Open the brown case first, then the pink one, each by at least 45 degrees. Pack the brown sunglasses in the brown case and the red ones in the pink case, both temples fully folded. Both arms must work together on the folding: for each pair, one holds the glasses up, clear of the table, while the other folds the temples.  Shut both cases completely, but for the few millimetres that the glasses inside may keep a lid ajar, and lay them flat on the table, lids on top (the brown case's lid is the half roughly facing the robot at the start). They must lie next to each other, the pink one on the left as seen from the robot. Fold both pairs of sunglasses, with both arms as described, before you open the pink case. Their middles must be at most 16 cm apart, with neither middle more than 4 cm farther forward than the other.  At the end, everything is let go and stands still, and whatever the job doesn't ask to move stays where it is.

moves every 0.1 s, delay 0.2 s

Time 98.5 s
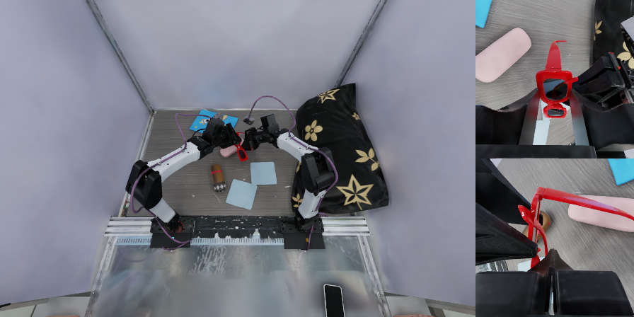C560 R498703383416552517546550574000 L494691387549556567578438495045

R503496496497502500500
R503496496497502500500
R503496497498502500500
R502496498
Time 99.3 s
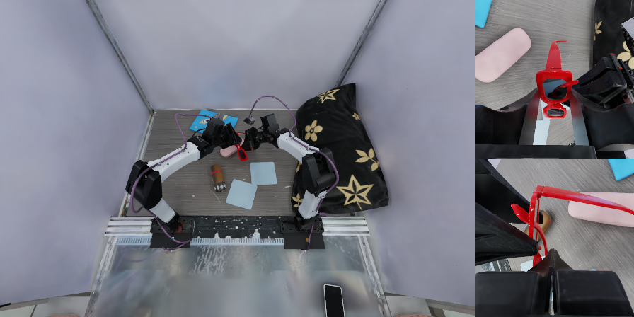C560 R498702383418553518549551571000 L494691387549556567578438495045

R500500497
R500501497
R500501497
R500501497
R499501498
R499501498
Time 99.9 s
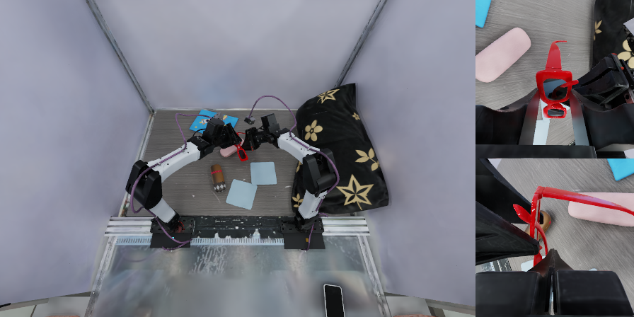C560 R498702383418553519549551570000 L494691387549556567578438495045

R499501498
R499501498
R499501499
hold
hold
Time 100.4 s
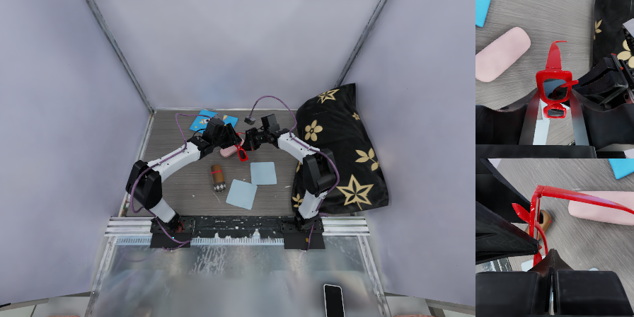C560 R499702382418554519549552570000 L494691387549556567578438495045

hold
R513499497498498500500
R527498494496497499500
R528491504495498499500
R526486519496500497500
R512475542499500496500
R501474557500500496500
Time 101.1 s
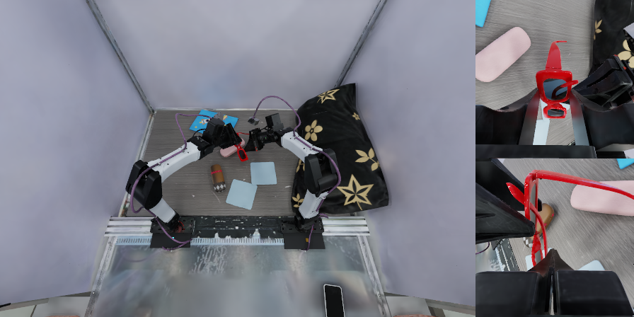C560 R504701381416553514547557568000 L494691387549556567578438495045

R495481568502501496500
R494487569503503496500
R489503551502503496500
R484516532500502496500
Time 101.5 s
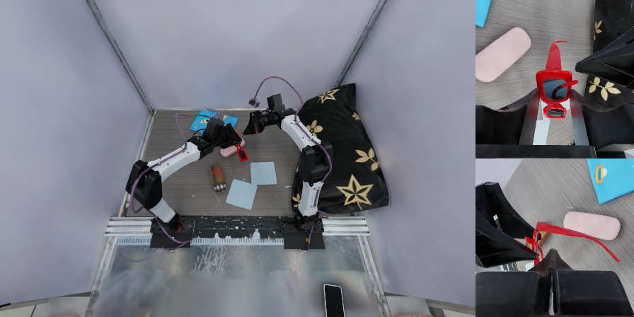C560 R502687399415549517545554571000 L494691387549556567579438495045

R480530513497502494500
R476535508496501494500
R478526511500501495500
R485515518505503496500
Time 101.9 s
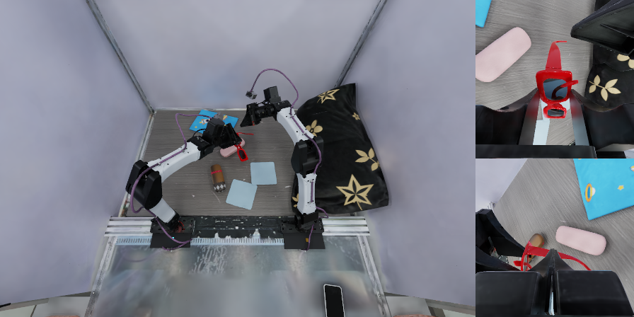C560 R497687408414549516544554571000 L494691387549556567579438495045

R499514514507505496500
R508518506507506496500
R513526494504506495500
R517523485503506495500
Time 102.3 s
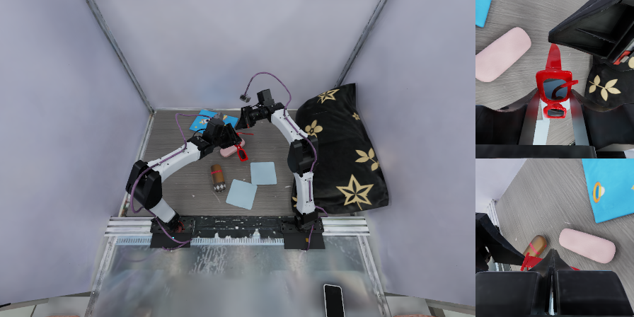C560 R492690407414549513542555572000 L494691387549556567579438495045

R514509483506506496500
R510502481507506496500
R505497481507506496500
R501496482507506496500
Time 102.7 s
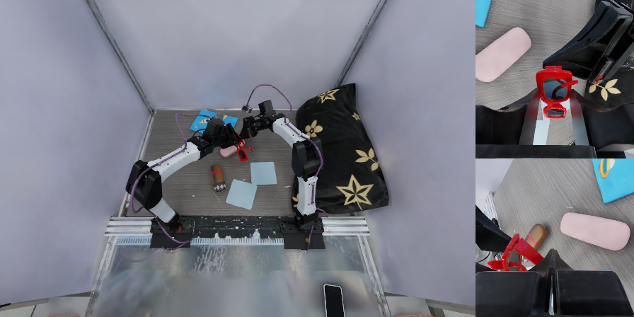C560 R495700398414551510543558569000 L494691387549556567579438495045

R495496485506505495500
R493496488506504495500
R496498498505504495500
R497499501504503496500
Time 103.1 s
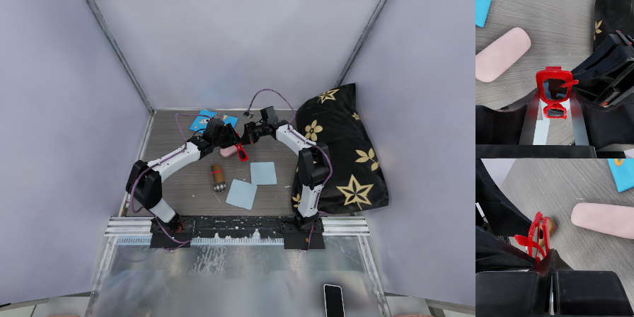C560 R496698388414550512543558569000 L494691387549556567578438495045

R496499502503502497500
R496499502503502497500
R496499502503502497500
R496499502504502497500
R497499502503502498500
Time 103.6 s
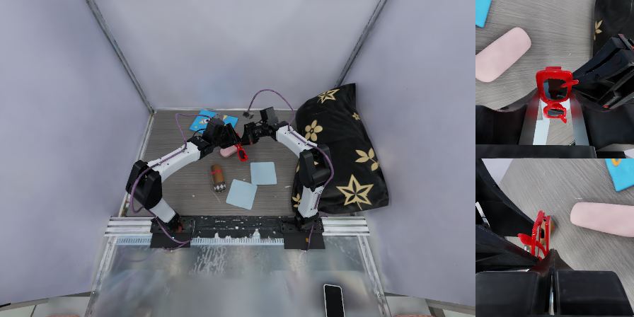C560 R496698388416552515546555569000 L494691387549556567579438495045

R498498501503501499500
R498499497501499499500
R499500494500497500500
R512497494500496500500
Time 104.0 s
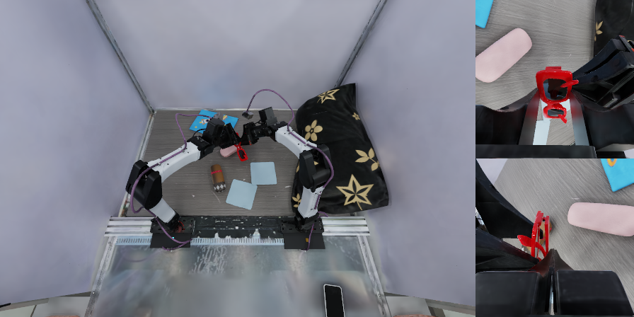C560 R496699388417554517549553569000 L494691387548556567579439495045

R524495494499496500500
R539490493499496500500
R551486493499497501500
R554486497500500501500
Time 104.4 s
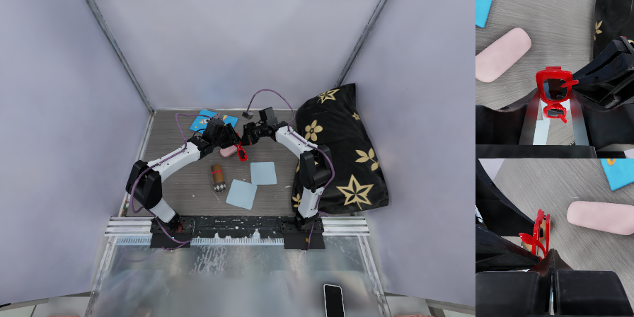C560 R497698387418554517548552571000 L494691387548556567579438495045

R552490500500502501500
R535498498
R521505496497499500500
R512510496496498499500
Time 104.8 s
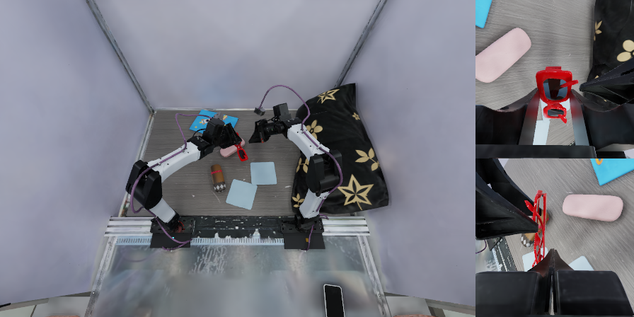C560 R510691387417552520549550571000 L494691387549556567579438495045

R510511497496498499500
R509510498496499499500
R509509499497499500500
R508508501
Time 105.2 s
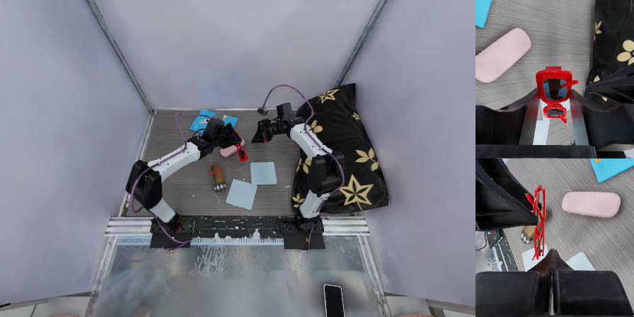C560 R512690386417552519548551572000 L494691387549556567579438495045

R507508502
R504507502
R501507501
R500506500
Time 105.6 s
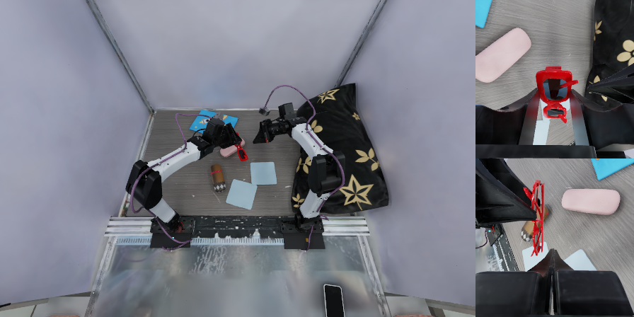C560 R514691386417552518548551572000 L494691387549556567579438495045

R500503501
hold
hold
hold
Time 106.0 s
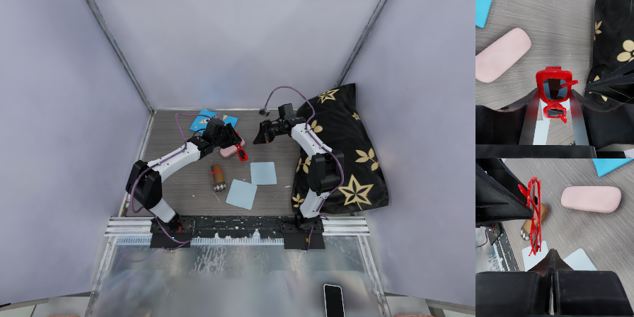C560 R514692386417553517547552571000 L494691387549556567579438495045

R507500493 L480515490491508511490
R513500486 L461530481482516522490
R513500486 L439536488476520530490
R509493489 L422538499473520533490
R502486494504499500500 L418544503471521535490
R500485495505499501500 L418551499469522535490
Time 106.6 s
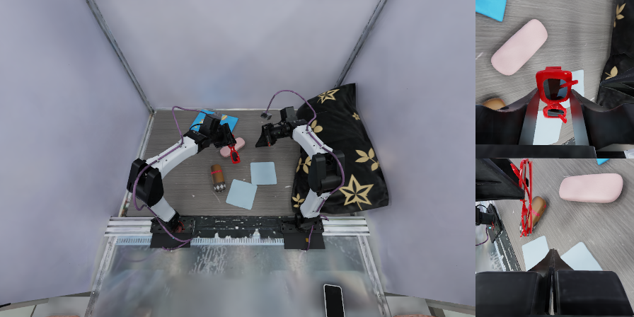C560 R518696384417554516549555568000 L484695388544570556587450494045

R500487496504499501500 L427559493467523535490
R499488497504500501500 L433563489467523533490
R499493497 L444563490470520530490
L451561492473517527490
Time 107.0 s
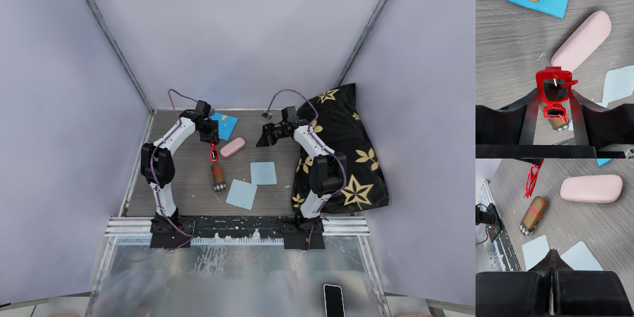C560 R518694383417554516548553569000 L465706397528589535596474491045

R499503500 L463548493480513520490
R499503502 L472536493486510515490
R499502502 L479523487489506510490
R499502502 L483516486492504507490
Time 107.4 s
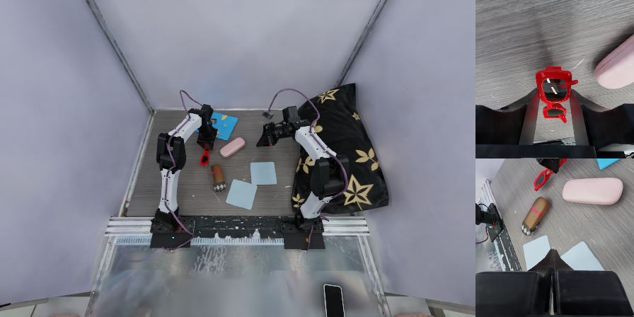C560 R518692382417553517548552571000 L453728399508599508598494479045

R500502502 L487509487493502505490
R500502502 L488506487494502504490
R500502502 L488506487494501504490
R500502501 L488506487494501504490
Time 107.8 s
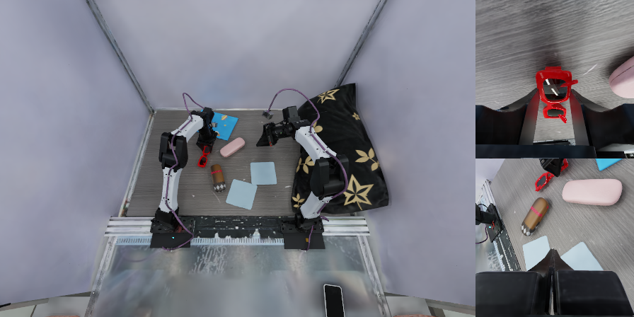C560 R518692382417552518548552571000 L451732399504600505597497476045

R500502501 L488506487493501504490
R500503501 L488505487493501504490
R500502501 L489505487494500504490
R500503501 L492504488494500503490
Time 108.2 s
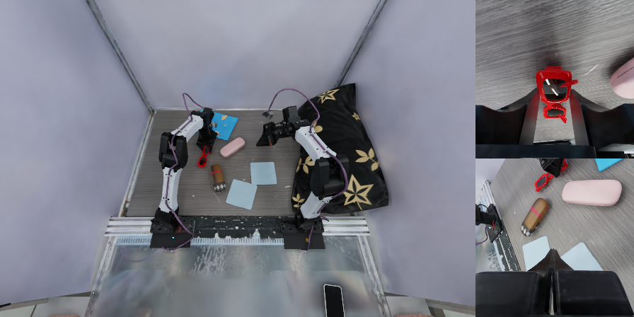C560 R518692383417552518548552571000 L450733399504600504597497475045

R500503501 L496502491496500502490
R500502500 L499500495
hold
hold
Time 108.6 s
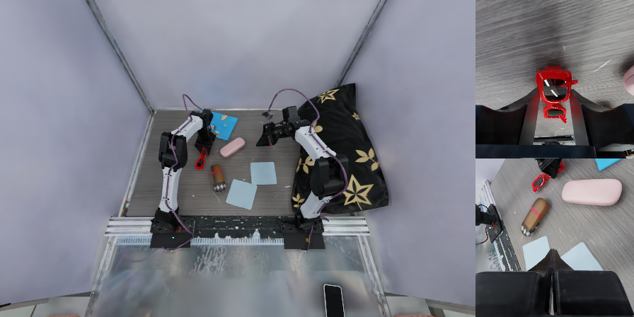C560 R518692383417552518548552571000 L448734396501600499597499475045

hold
hold
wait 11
L500499497499500500517
L499499493497500501517
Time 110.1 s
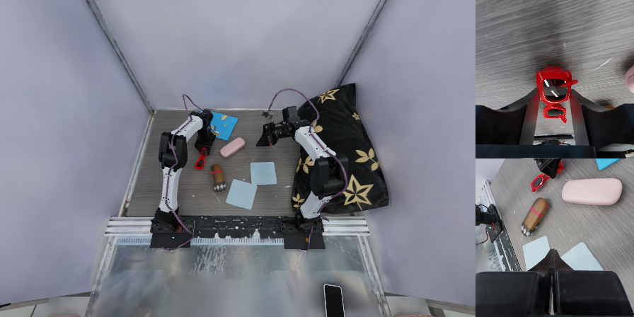C560 R518692383417552518548552571000 L448734395501600499597499475045

L501488498499501500516
L504477504501502498500
L518472511506508496500
L532469518511514493500
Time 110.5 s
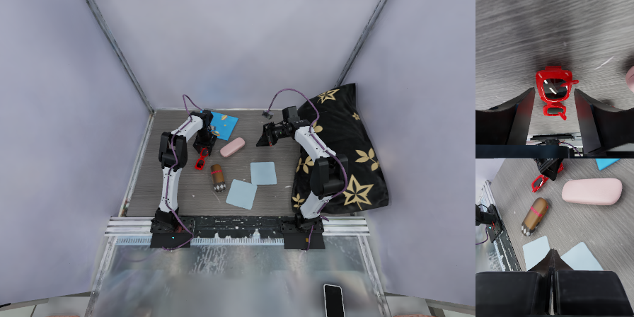C560 R518692383417552518548552571000 L448734395500600498597499475061

L551473518514523491507
L569474518517530489507
L582471521520534486513
L586470524522535484508
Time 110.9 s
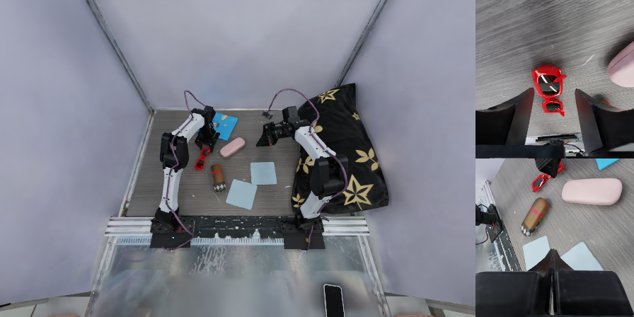C560 R518692383417552518548552571000 L453729398503600504593499464065

L579470525521532485511
L573473524520529485506
L560479520516523488500
L550486515512519490500
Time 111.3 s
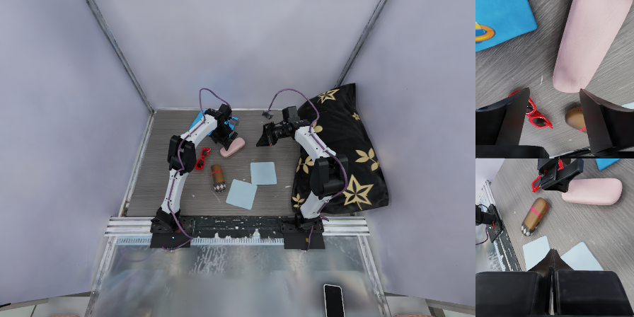C560 R518692383417552518548552571000 L476723402517597517577498437078

L534490511508513493500
L523490509506508494500
L515490507505505495500
L513489507504504495500
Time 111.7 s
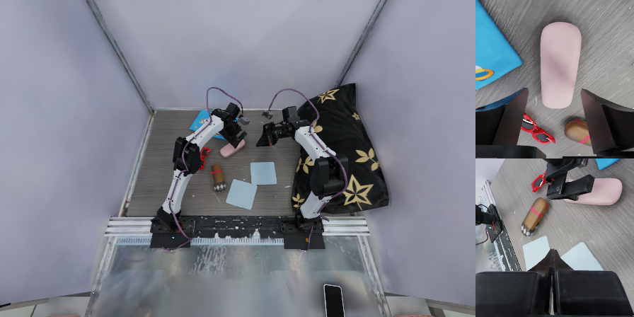C560 R518692383417552518548552570000 L487721405525594522567500425081

L513489507504503495500
L513489506504503495500
L512490505503503495500
L509494503502502496500
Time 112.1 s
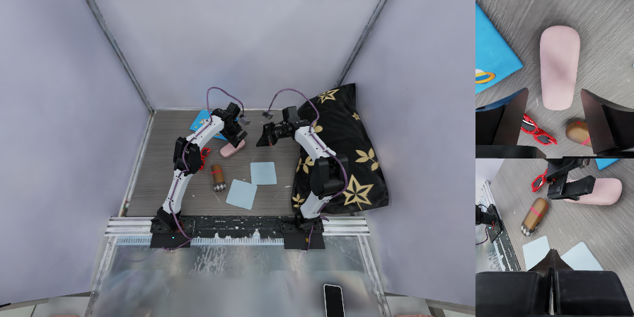C560 R518692383417553518548552570000 L488721406527594523565500424081

L506496501501501498500
L503498500
hold
hold
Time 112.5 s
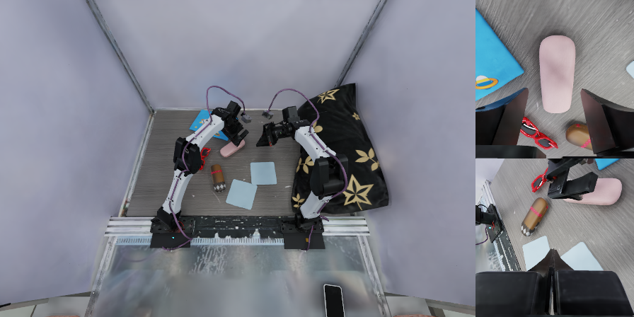C560 R518692383417553518548552570000 L490719407531592525564500423081

hold
L498501500
L499501500
hold
L498502499
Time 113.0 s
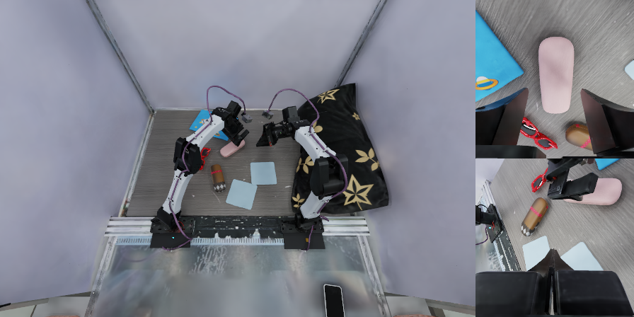C560 R518692383417553518548552570000 L491718407531592525563500423081

L498503498
L498502498
L498502498
L498502498
L498502498
L498502499
L498502499
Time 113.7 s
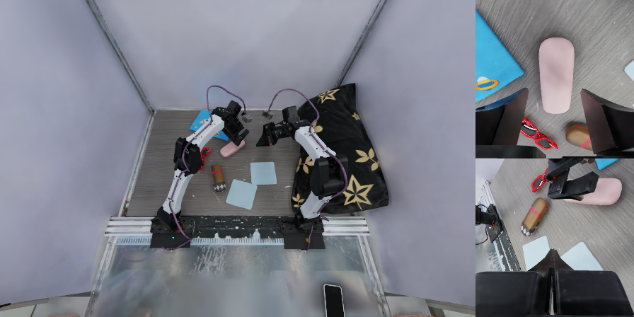C560 R518692383417553518548552570000 L491718407531592525563500423081

L498502499
L500511500501500500500
L501520501503499499500
L501525501503499499500
L503517504505499498500
L507502511508499495500
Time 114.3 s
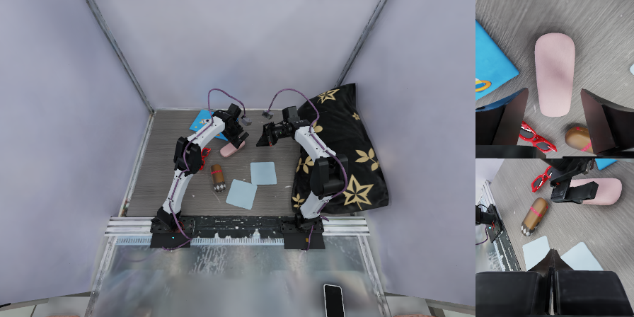C560 R518692383417553518548552570000 L489726405529593521563498423081

L508498513509499495500
L506500510507499496500
L504501507506500497500
L504496507506500497500
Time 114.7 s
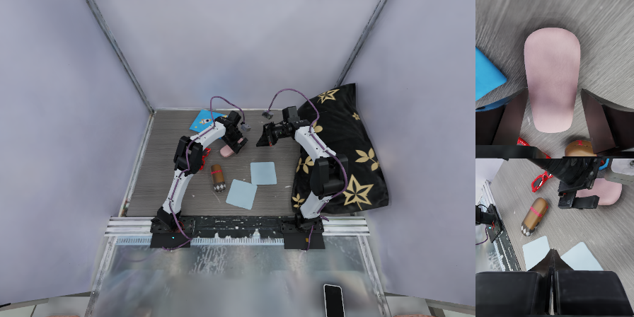C560 R518692383417553518548552570000 L489734404528594520564498423081

L504493507505500498500
L503493505504500498500
L503493505504500498500
L503493504504500498500
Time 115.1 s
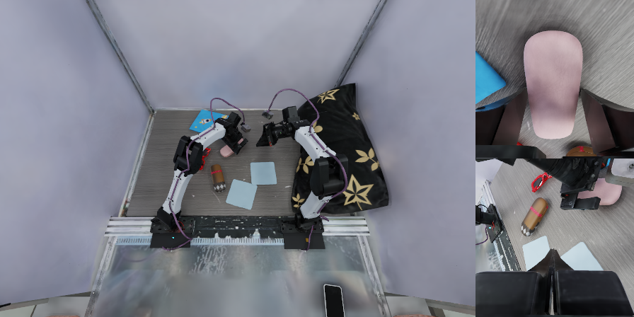C560 R518692383417553518548552570000 L489736404529593522564498423081

L503493504504500498500
L502493503503500499500
L502493503
L502494503
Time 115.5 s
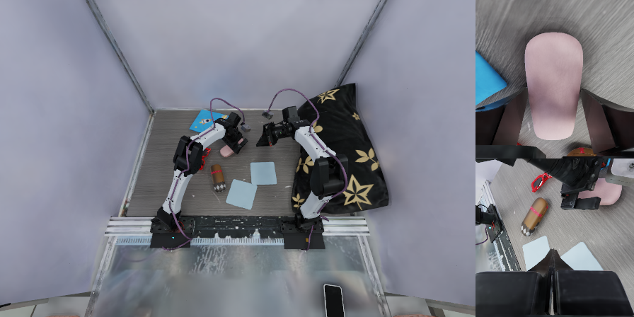C560 R518692383417553518548552570000 L489736405529593523564499423081

L501494502
L501494501
L500495501
L500495501
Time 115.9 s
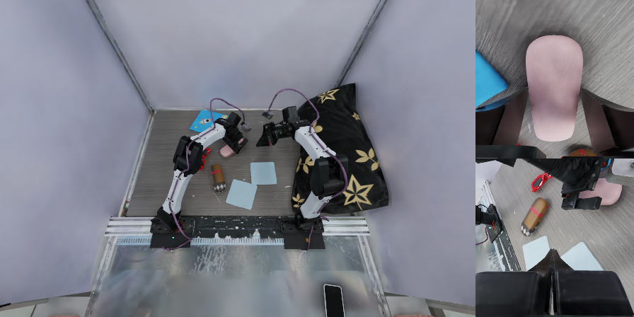C560 R518692383417553518548552570000 L490735405530592524564500423081

L500495501
L500495501
L500495501
L500495500
L500495500
L500495500
L500497500
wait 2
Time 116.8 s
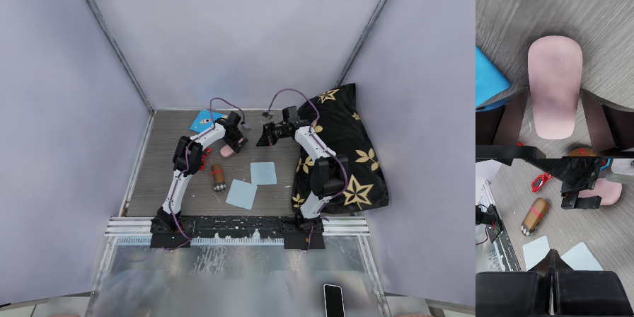C560 R518692383417553518548552570000 L490734406530592526564501423081

hold
hold
L501500501500500499466
L501501501500500499466
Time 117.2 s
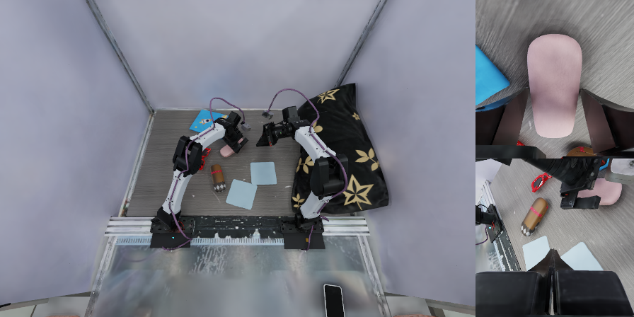C560 R518692383417553518548552570000 L490734405530592525564500423081

L501501500500500499475
L500501500500500500486
L501501500500500500486
L500501500500500500486
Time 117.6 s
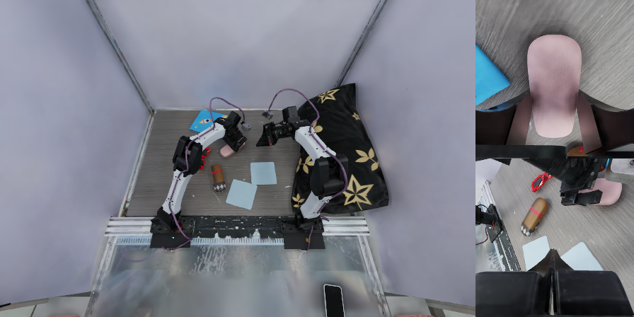C560 R518692383417553518548552570000 L490734405530592525564500423062

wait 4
L492491493497493500490
L483482485495486501490
L468465471494477502490
L454451461493470503490
L445445453494464503490
L442446452496459503490
